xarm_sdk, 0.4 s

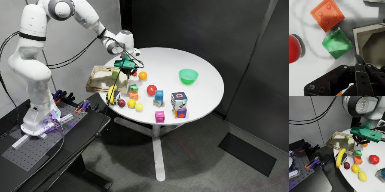R 519 -253 131, 4 1 -100, -20 98 0, 0. Camera -551 -917 1039, 68 34 -65, 46 -89 1
arm.set_servo_cartesian([519.0, -253.1, 130.8, 180.0, 2.2, -168.5])
arm.set_gripper_position(2)

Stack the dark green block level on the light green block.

arm.set_servo_cartesian([521.7, -266.9, 119.9, 179.9, 1.1, -180.2])
arm.set_gripper_position(429)
